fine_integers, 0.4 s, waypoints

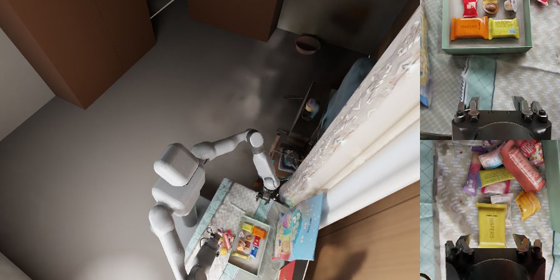R 279 -165 56, 0 0 -100, 100 -4 0, 75. L 461 301 130, 0 -20 -98, -100 -8 2, 56. Camera 367 -347 1858, -25 47 -84, 88 47 0
27938,-16489,5594,-22635,-21751,37,7522,46055,30139,13010,21963,-20238,2004,5588

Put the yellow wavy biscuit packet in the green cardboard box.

28065,-16678,4395,-22643,-21801,37,7594,46033,30146,12987,21993,-20113,2054,5654
